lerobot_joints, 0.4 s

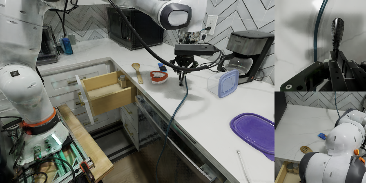R joints 2 25 -34 -95 16 116 -75, 589 -300 82, 0 -1 -100, -61 79 0, 10. Camera 29 -605 418, 54 62 -57, 74 -67 -2
{"j1.pos": 1.9, "j2.pos": 24.8, "j3.pos": -34.3, "j4.pos": -94.9, "j5.pos": 15.8, "j6.pos": 115.6, "j7.pos": -74.9, "grip.pos": 12}

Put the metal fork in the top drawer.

{"j1.pos": 2.3, "j2.pos": 24.4, "j3.pos": -34.6, "j4.pos": -95.3, "j5.pos": 15.7, "j6.pos": 115.6, "j7.pos": -74.5, "grip.pos": 0}
